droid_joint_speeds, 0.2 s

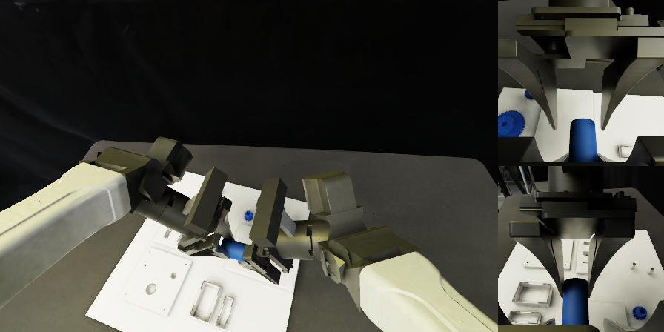R joints 20 105 71 -17 -49 -43, 368 0 104, 13 85 -51, 99 -15 1, 57. L joints -13 117 94 -61 53 81, 371 50 101, -11 -79 -60, -99 14 0, 29. Camera 198 -25 569, 62 9 -78, 10 -99 -3

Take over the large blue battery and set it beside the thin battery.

[-0.12, -0.18, -0.21, 0.18, 0.08, 0.19, 0.24, 0.08, 0.01, 0.04, -0.11, 0.04, 0.09, 1.00]
